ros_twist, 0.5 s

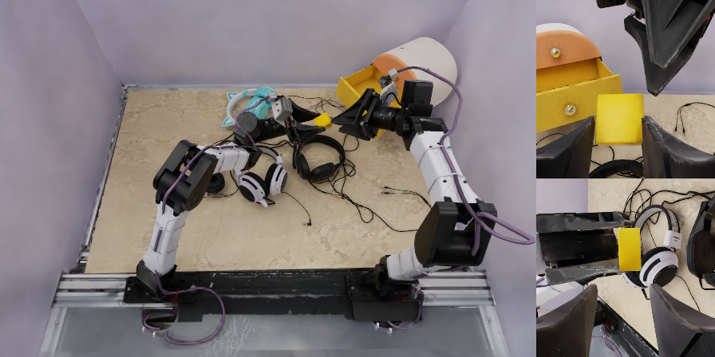R 379 -182 263, 55 71 -43, 8 -56 -83, 46. L 403 -130 237, 12 -95 29, -99 -14 -6, 39. Camera -161 15 954, 48 0 -88, -1 -100 0

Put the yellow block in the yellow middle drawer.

right_twist: {linear: {x: 0.001, y: -0.001, z: -0.001}, angular: {x: 0.00, y: 0.00, z: 0.00}}
right_gripper: {position: 0.047}
left_twist: {linear: {x: -0.001, y: -0.001, z: 0.001}, angular: {x: 0.00, y: 0.00, z: -0.01}}
left_gripper: {position: 0.000}
